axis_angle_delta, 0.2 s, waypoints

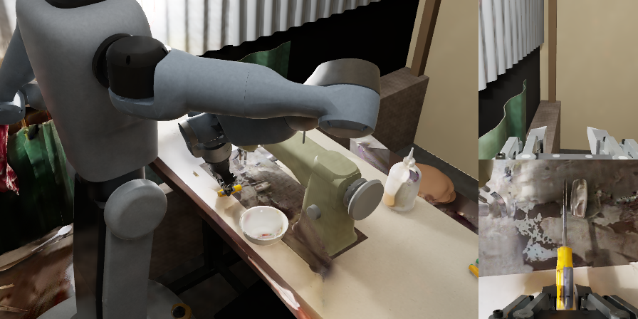R 249 -103 32, 29 21 -94, -8 -97 -24, 17. L 514 286 133, 98 7 -21, 7 -100 0, 42. Camera -339 -950 909, 48 64 -60, 80 -59 0

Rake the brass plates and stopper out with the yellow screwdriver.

right position: -0.2 -0.3 1.2; rotation: -0.35 0.01 0.94 5.1; gripper: 0.0
left position: 0.0 0.0 0.1; rotation: 0.12 0.95 -0.30 0.9; gripper: 4.2
